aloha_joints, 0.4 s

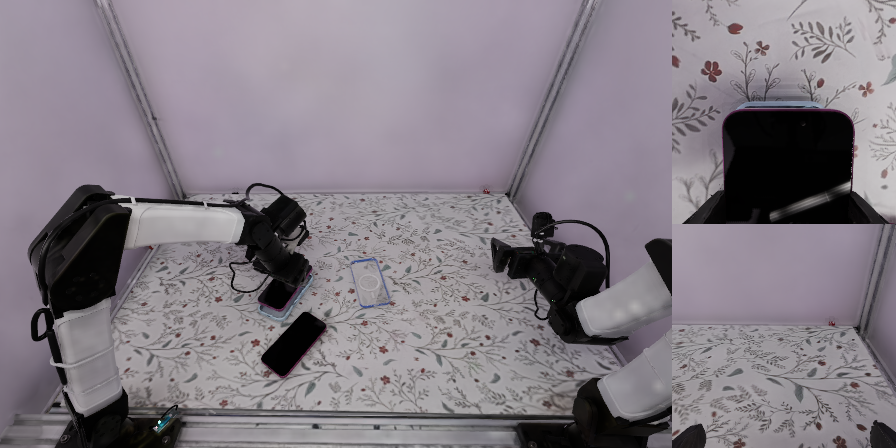R joints -3 89 14 68 -7 0, 375 -395 131, 99 7 -12, 7 -100 -1, 94. L joints -40 110 76 -37 -4 -13, 334 135 57, 31 -16 -94, -44 -90 1, 71. Camera -175 4 651, 76 2 -65, 2 -100 -2
[-0.694, 1.914, 1.329, -0.650, -0.074, -0.235, 0.75, -0.046, 1.554, 0.236, 1.179, -0.123, 0.003, 1.00]

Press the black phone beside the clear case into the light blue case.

[-0.685, 1.974, 1.329, -0.623, -0.071, -0.236, 0.32, -0.046, 1.554, 0.236, 1.179, -0.123, 0.003, 1.00]
